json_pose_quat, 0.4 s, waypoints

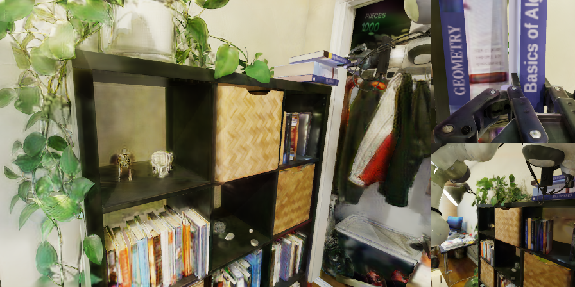R 535 -376 99, 97 23 -1, 2 -4 100, 25. Camera 79 696 -103, 77 -61 -19, -62 -79 3
{"arm": {"position": [0.535, -0.376, 0.099], "rotation": [0.425, 0.454, 0.546, 0.562], "gripper": 0.025}}

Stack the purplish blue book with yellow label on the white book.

{"arm": {"position": [0.532, -0.380, 0.091], "rotation": [0.439, 0.440, 0.554, 0.553], "gripper": 0.000}}
